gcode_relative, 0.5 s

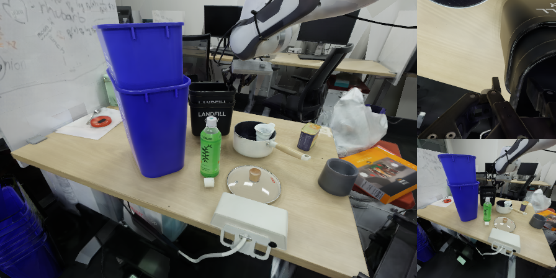R 827 -90 199, 34 -15 -93, 53 84 6, 38. Camera 258 510 469, 65 -54 -53, -62 -78 3

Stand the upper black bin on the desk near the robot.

G91 G1 X-0.3 Y-0.1 Z-0.3 A0.0 B0.0 C0.0 S38.4
